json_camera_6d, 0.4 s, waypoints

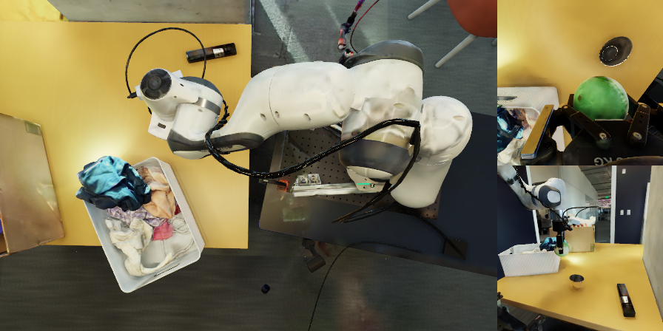R -211 -133 933, -5 11 99, 92 -39 9, 83. Camera 1122, 0 -7 -100
{"arm": {"position": [-0.211, -0.133, 0.933], "rotation": [-0.395, -0.915, 0.081, 0.917, -0.388, 0.090], "gripper": 0.083}}

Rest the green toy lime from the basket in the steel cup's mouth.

{"arm": {"position": [-0.183, -0.213, 0.992], "rotation": [-0.329, -0.941, 0.076, 0.944, -0.328, 0.023], "gripper": 0.043}}
